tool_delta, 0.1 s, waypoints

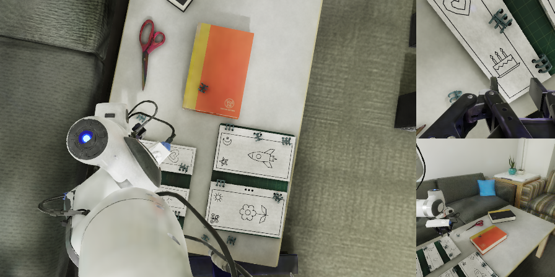R -164 902 15, 2 100 -3, -72 -1 -70, 42. Camera 965, 5 100 5, 100 -5 0

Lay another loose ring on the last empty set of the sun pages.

R483472500501499489499
